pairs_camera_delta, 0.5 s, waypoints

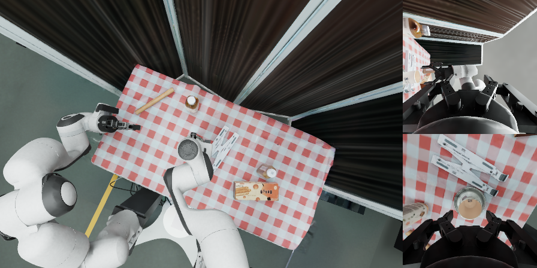R -43 68 1025, 0 5 100, -12 99 -5, 85. L -284 -32 864, 91 9 -41, -40 -11 -91, 75. Camera 1143, 0 -5 -100

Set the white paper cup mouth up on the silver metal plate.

R: position x=-1 y=-3 z=-79 rotation rx=-0.2 ry=-0.3 rz=-0.1 | L: position x=+0 y=+0 z=+0 rotation rx=+0.0 ry=-0.1 rz=+0.0 grip=+1
